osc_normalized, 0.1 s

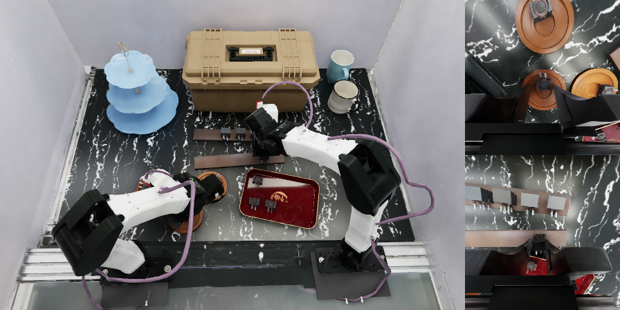R 353 -80 54, 56 1 -83, 3 -100 1, 31. L 165 194 35, 37 44 -82, 75 -66 -1, 54. Camera -164 50 946, 49 -3 -87, -5 -100 0

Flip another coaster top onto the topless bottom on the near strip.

[0.000, 0.000, 0.000, 0.000, 0.000, 0.000, 0.57, 0.000, 0.000, 0.000, 0.000, 0.000, 0.000, -0.20]
